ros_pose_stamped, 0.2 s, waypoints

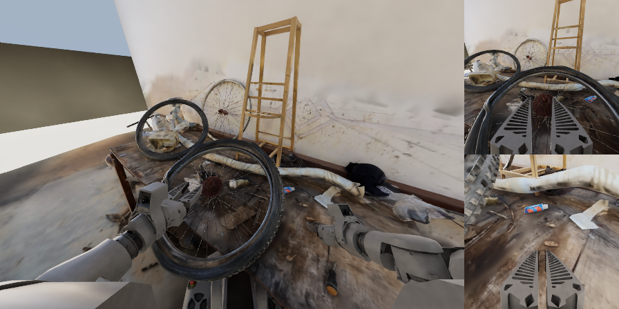R 220 -319 26, 66 3 -75, 2 -100 -3, 17. L 250 175 222, 93 -26 -26, -27 -96 1, 50. Base. Camera -118 26 578, 87 0 -50, 0 -100 0
right_pose: {position: {x: 0.2200, y: -0.3191, z: 0.0263}, orientation: {x: -0.934, y: -0.005, z: -0.356, w: 0.017}}
right_gripper: {position: 0.0168}
left_pose: {position: {x: 0.2503, y: 0.1746, z: 0.2217}, orientation: {x: 0.786, y: -0.106, z: 0.603, w: 0.085}}
left_gripper: {position: 0.0499}
base: {forward: 0.0000, left: 0.0000, turn_left: 0.000}

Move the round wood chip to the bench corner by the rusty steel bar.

right_pose: {position: {x: 0.2101, y: -0.3212, z: 0.0525}, orientation: {x: -0.933, y: -0.005, z: -0.359, w: 0.016}}
right_gripper: {position: 0.0148}
left_pose: {position: {x: 0.2504, y: 0.1746, z: 0.2217}, orientation: {x: 0.787, y: -0.106, z: 0.602, w: 0.085}}
left_gripper: {position: 0.0506}
